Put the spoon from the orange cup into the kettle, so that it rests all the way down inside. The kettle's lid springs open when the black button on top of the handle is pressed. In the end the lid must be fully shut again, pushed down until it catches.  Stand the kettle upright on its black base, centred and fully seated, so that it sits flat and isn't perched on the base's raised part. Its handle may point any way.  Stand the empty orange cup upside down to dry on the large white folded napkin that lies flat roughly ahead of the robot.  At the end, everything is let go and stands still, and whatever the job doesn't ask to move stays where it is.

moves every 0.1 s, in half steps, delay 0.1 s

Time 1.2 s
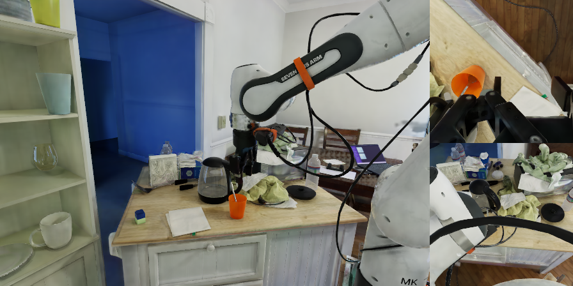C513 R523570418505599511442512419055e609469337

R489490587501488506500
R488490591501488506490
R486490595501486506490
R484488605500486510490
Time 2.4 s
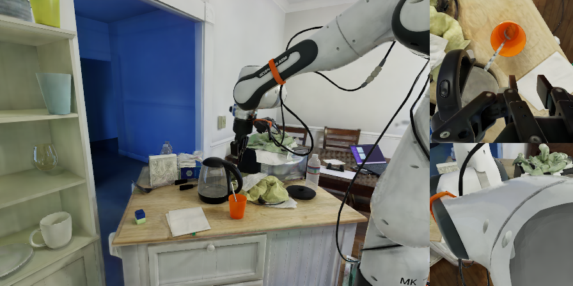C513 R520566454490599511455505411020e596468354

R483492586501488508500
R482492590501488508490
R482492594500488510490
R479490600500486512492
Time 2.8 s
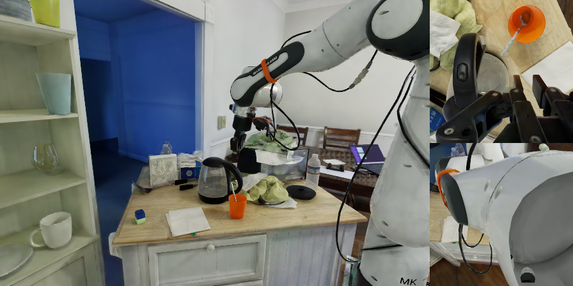C513 R519565465485598510460503409010e590469360

R483490588498488510500
R486492581499490508493
R486494569499490506493
R486494558497490504494
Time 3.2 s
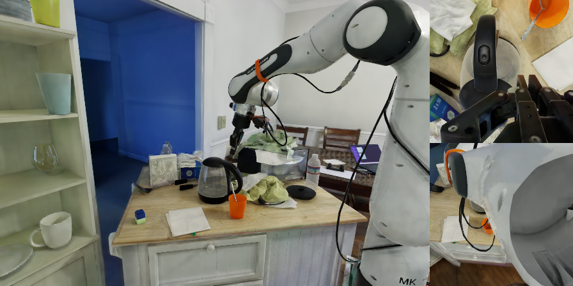C513 R518564477479597511463502407003e585471367

R490494549497492504500
R491492541497492504500
R493494531497494504500
R494494525497494504490
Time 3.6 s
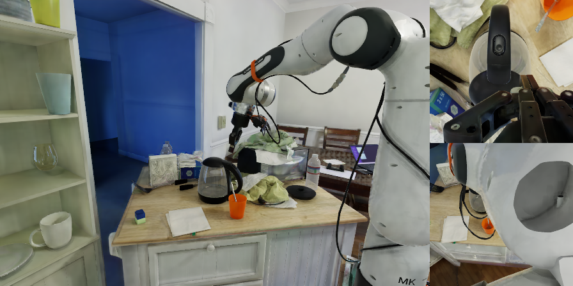C513 R517564482478597510465502406003e582472370

R494494523497494504497
R494494525495494503497
R496494526495494503500
R496494526497494504500
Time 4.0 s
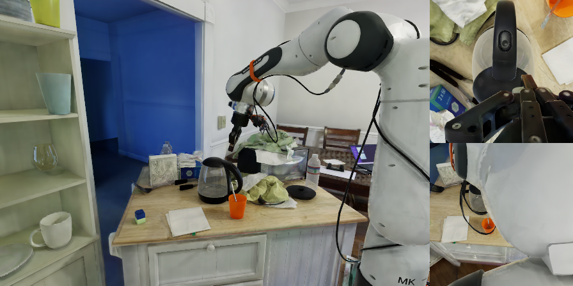C513 R516563484477597510467501406000e581473372

R494496521
R495496515
R496496510
R497496508
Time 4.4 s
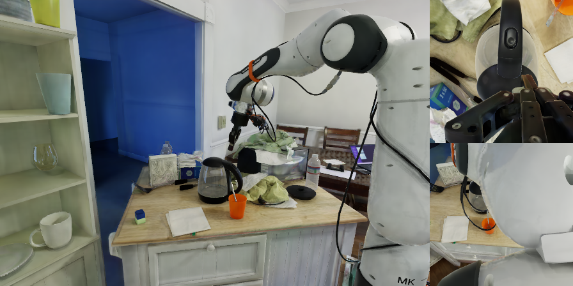C513 R516563487476597510467501405000e580473373

R497496506
R497496506
R497496506
R499498506
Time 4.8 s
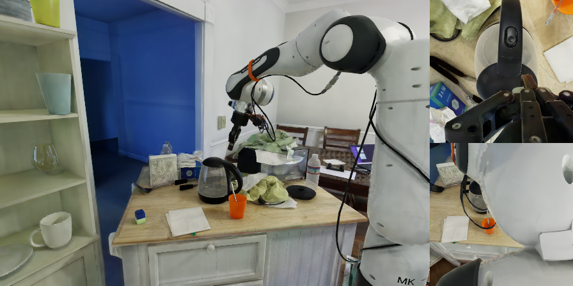C513 R516563487475597509468500405000e580474374

hold
hold
hold
hold
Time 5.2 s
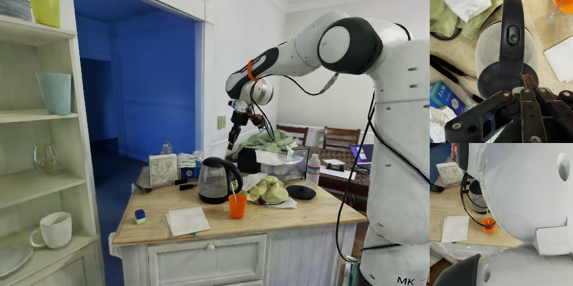C513 R516563488475597508469500405000e579474375

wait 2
R509516495
R519532495500504500500
R534556494
R544578491500506500500
R536566494
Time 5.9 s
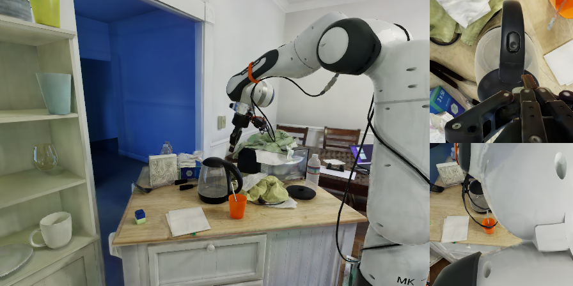C513 R518566487476597507468499405000e579474375

R538570492504506501500
R540572491506506501500
R532556491506504501500
R520546491
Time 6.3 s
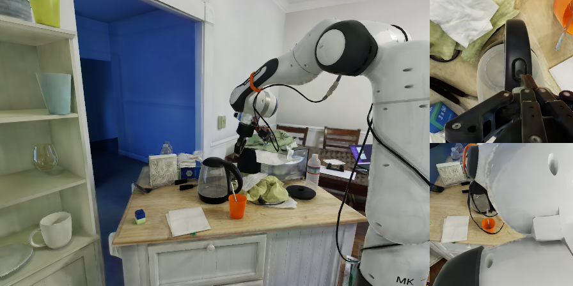C513 R524577487476597507466498406000e579475376

R507534495
R498528498
R494528499
R492528499
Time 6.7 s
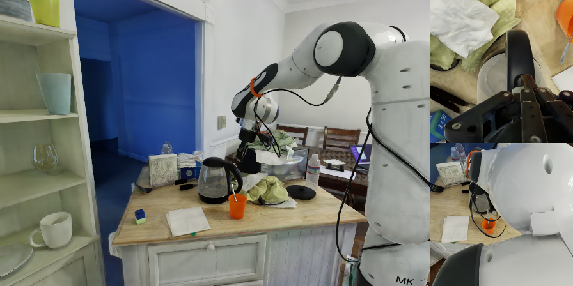C513 R526582487476597507465498406000e578475377

R492528499
R492522497
R492516497
R499494494
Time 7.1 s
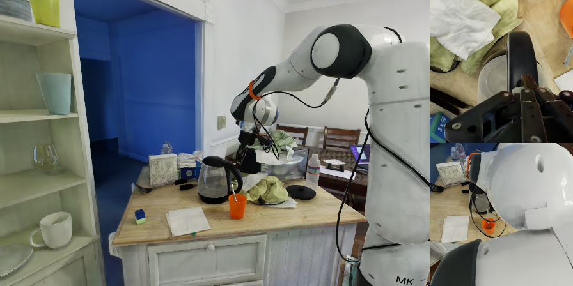C513 R525584487476597507465498406000e578476378

R504474490
R513434486504506501500
R524398480502510498500
R519404459499526496514
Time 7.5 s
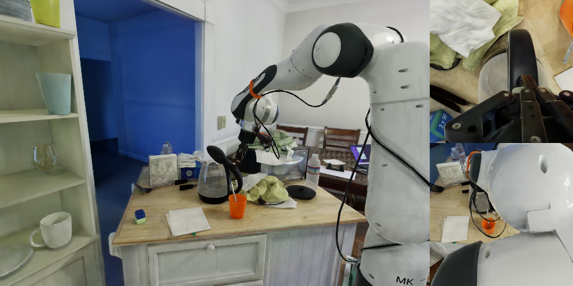C513 R526579487476597508464499407000e579475376

R510424439495540493506
R497458424491548490508
R485486412492552488500
R479502409492554488508
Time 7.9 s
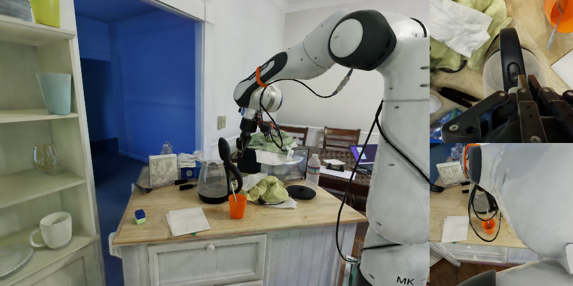C513 R526569482481598509446497416010e584472370

R479506409492554488505
R483504410492554488508
R487500412494554489505
R495496432497540491500
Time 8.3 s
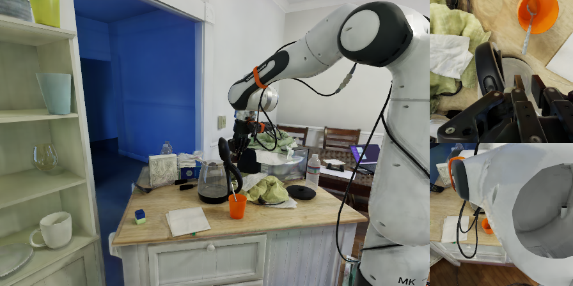C513 R522571472487599507428496430017e585471367

R497494437497536491505
R500494439497534491500
R500496441497534491500
R500496451499524494500
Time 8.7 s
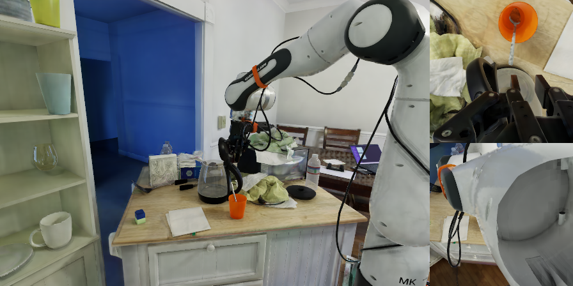C513 R519570466492600506417497445024e586470364

R500498455501522494500
R503498460501520494500
R503498460501520494500
R503498460501518494500
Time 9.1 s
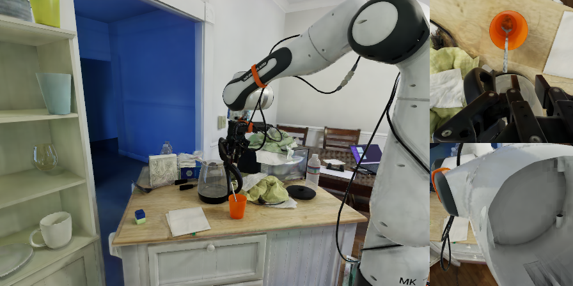C513 R518571462494600504411497455024e586470363

R504496464503514494500
R504496464503514494500
R504496462501514494500
R506496466501512494500
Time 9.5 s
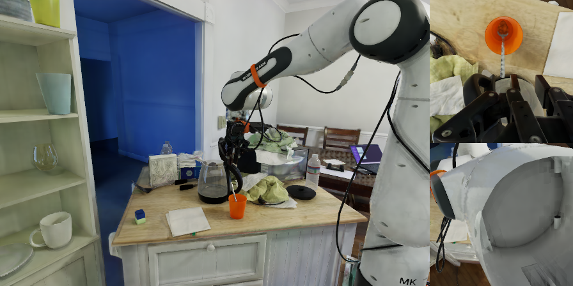C513 R517571459496600504409498459024e586470363

R507496471503508494500
R508496477505506497500
R510496479505504497500
R510496479505504497500
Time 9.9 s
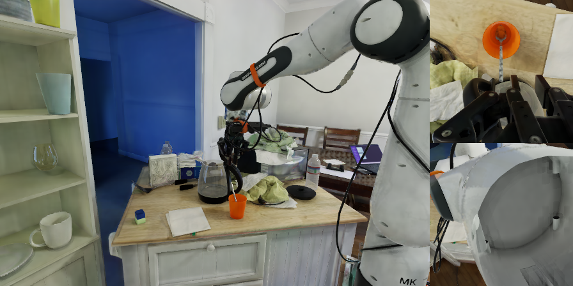C513 R517571458497600503407498462024e586469362

R510496479505504497500
R507496481
R504498487
R503498494
